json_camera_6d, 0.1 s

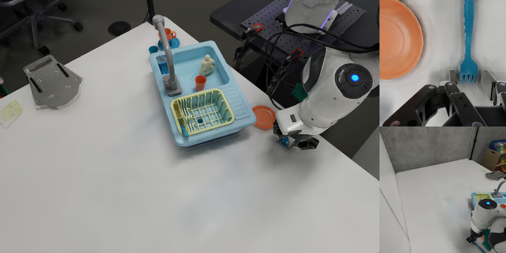R 324 52 698, 4 41 91, 80 53 -27, 38. Camera 657, 1 -46 -89
{"arm": {"position": [0.324, 0.052, 0.698], "rotation": [0.593, -0.745, 0.306, 0.805, 0.529, -0.269], "gripper": 0.038}}

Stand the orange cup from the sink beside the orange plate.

{"arm": {"position": [0.325, 0.051, 0.696], "rotation": [0.594, -0.744, 0.306, 0.804, 0.531, -0.268], "gripper": 0.038}}
